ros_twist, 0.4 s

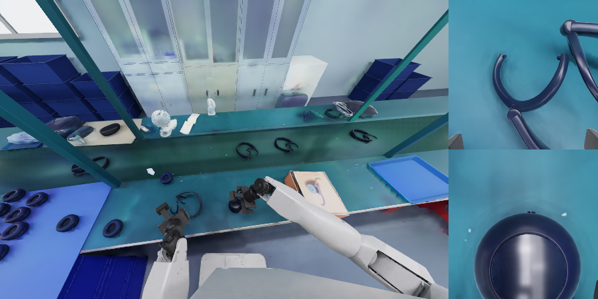R 384 -14 66, -7 46 -89, 99 13 -1, 89. L 312 306 105, 57 37 -73, 62 -78 9, 71. Base. Camera 160 62 775, 65 1 -76, 0 -100 -1

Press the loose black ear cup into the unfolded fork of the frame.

right_twist: {linear: {x: 0.007, y: 0.000, z: 0.005}, angular: {x: 0.00, y: -0.01, z: -0.01}}
right_gripper: {position: 0.089}
left_twist: {linear: {x: -0.035, y: -0.011, z: -0.073}, angular: {x: -0.02, y: 0.06, z: 0.00}}
left_gripper: {position: 0.072}
cmd_vel: {linear: {x: 0.000, y: 0.000}, angular: {z: 0.000}}
